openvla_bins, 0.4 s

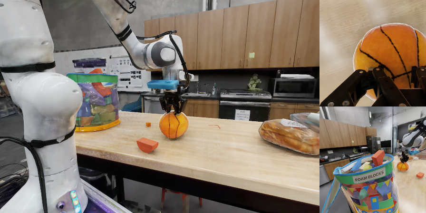R 58 52 704, 2 98 20, -76 -12 63, 38. Camera 283, -2 -98 -20

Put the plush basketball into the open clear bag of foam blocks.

122 87 122 128 128 128 0
